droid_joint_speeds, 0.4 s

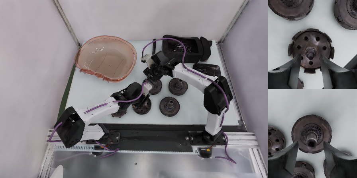R joints 38 111 90 -36 -6 -8, 355 1 120, 37 43 -82, 75 -66 -1, 54. L joints -48 73 40 -15 0 0, 213 73 94, 45 -49 -74, -74 -68 0, 39. Camera -156 64 950, 46 6 -88, 2 -100 -6

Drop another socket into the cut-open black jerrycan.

[-0.01, 0.03, -0.17, 0.19, 0.00, -0.01, 0.36, 0.01, 0.04, -0.09, 0.13, -0.01, 0.00, 0.56]
